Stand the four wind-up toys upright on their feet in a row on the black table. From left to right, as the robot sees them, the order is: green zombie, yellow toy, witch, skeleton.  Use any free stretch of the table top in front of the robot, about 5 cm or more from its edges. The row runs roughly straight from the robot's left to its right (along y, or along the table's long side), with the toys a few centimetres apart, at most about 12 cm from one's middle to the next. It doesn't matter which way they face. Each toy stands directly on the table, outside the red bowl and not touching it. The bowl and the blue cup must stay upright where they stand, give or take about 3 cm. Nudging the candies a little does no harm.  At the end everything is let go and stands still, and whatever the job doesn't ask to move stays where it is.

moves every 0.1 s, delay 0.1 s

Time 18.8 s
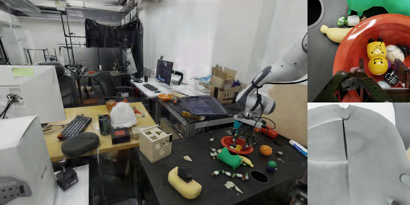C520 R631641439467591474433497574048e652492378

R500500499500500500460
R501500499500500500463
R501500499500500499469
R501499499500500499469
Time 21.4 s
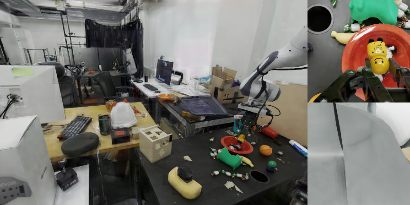C520 R634624440468591473433498574031e652478374

R500502502
R500502502
R500502502
R502494500501501499490
R505487498501501498490
R519480487503506487490
R531475475504510477490
R543476462508515467490
R547477453511517462490
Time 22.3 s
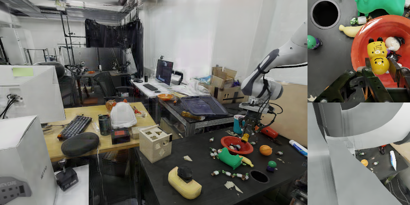C520 R641621438479595476438506578031e648473371

R549484447515519460490
R550491444517520459490
R549504446520520461490
R548515449523519461490
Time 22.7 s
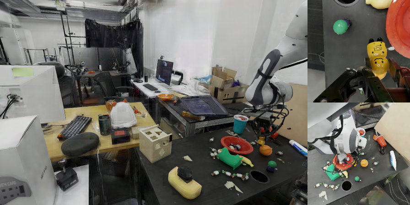C520 R657618426518598489460518590031e629465362

R545530459525516463490
R544542469526514463490
R536547483522509471490
R530547495517504479490
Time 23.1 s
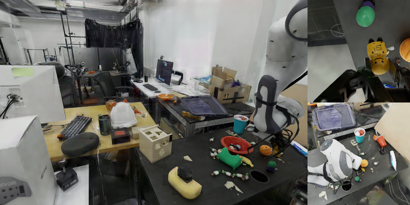C520 R667624411550586501484508598031e603477352

R523540504511501488490
R517533510506500494490
R510526510503500499490
R504522508
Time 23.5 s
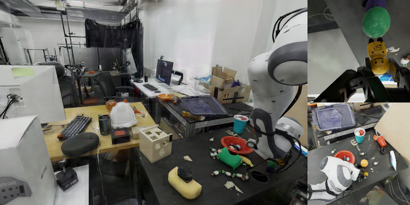C520 R673634409564577509487500599031e590497346

R501517504
R501514501501500503490
R501512499
R501511499
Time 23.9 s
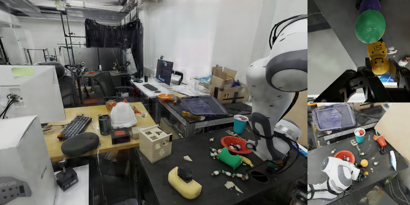C520 R673636411564576510486499599031e590501347

R500511498
R500511498
R501510499
R502506500
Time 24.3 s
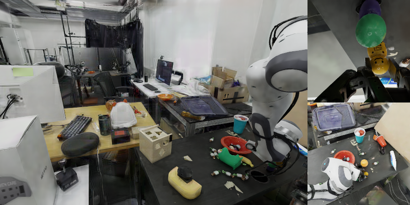C520 R673638410563577510487498599031e590501348

R501503501
hold
hold
hold
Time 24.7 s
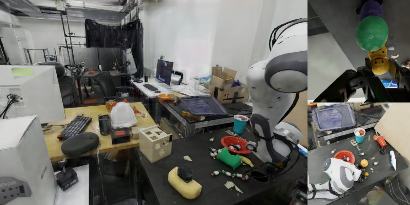C520 R674640410562578510487498599031e591502349

hold
R500499499
R500499499
R500499499
R500499499
R500499499
R500499499
R500498499500500500521
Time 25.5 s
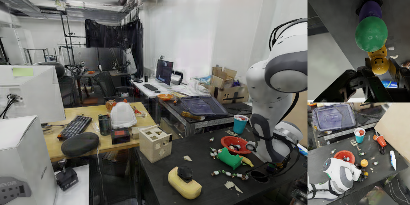C520 R674640411562578510486498599031e591502349

R500498499500500500521
R500498499500500500521
R500499499500500500515
R497490498500500500506
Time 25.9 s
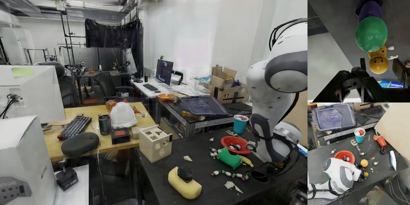C520 R674640411562578510486498599049e591502349

R494481498
R480464503499500502500
R467449508498500505500
R447453520496499513500
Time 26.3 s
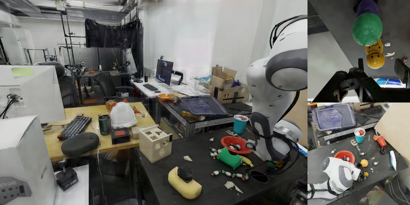C520 R672636412562578512485497599052e591499348

R431461530494499520500
R423472538492498526500
R421479546491498529500
R421484551491497530500
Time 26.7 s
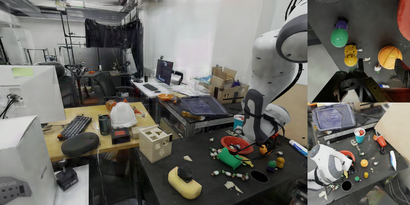C520 R652626421548587511481498598052e595483347

R422485555492497530500
R431497551493497527500
R439510545494497523500
R461524528495498515500
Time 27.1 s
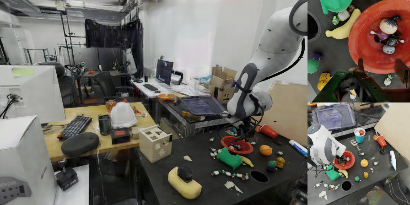C520 R630622437521598507478497597052e610473357

R479534515496499508500
R492531505497500503500
R496526501
R497517502
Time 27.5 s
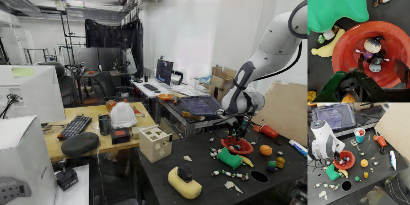C520 R623627442511599505477497597052e616476363

R498511503
R499508503
R500508502
R500508501
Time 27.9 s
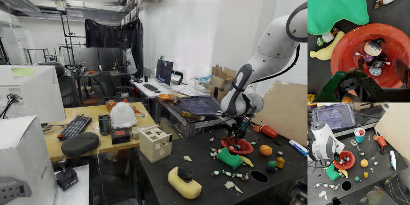C520 R622629442511599505476498597052e616478363

R500506500
R500504500
hold
hold
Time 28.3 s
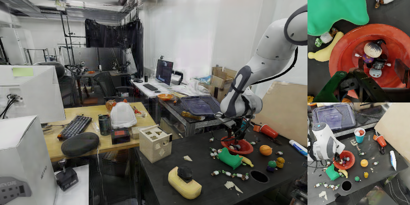C520 R623631443511599504476498597052e616480364

R499498499
R500498499
R500498499
R500498499
R500498499
R500498499
R500498499
R500498499
R500503499
R501508499
R501521499499501500500
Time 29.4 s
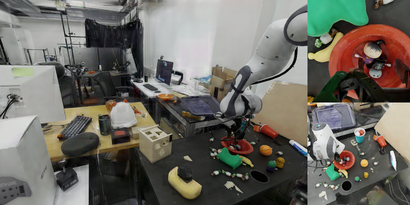C520 R622631443511599504477499597052e616480364

R502534499
R503540501
R504542504500501500500
R504535507
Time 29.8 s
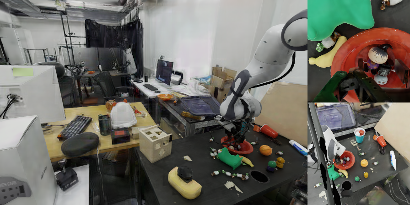C520 R623637441510599501478501598052e616484366

R503528509
R501519510
R500512509
R499508508
